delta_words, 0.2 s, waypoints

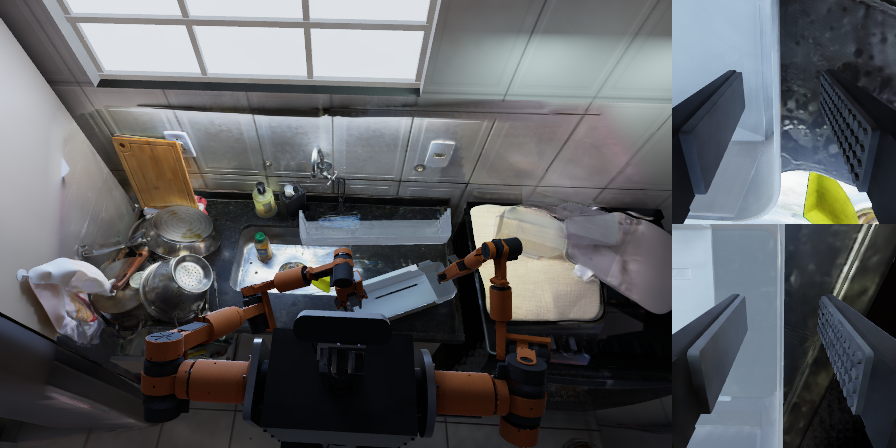R 381 1303 611, -11 97 20, 94 4 34, 39. L 50 1299 504, 11 99 -8, -94 8 -33, 41. Camera 1473, 0 84 54, 100 0 0

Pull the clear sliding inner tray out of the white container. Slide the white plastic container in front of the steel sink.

R away 1 tipaway 0 close 39 L right 0 tipaway 0 close 41
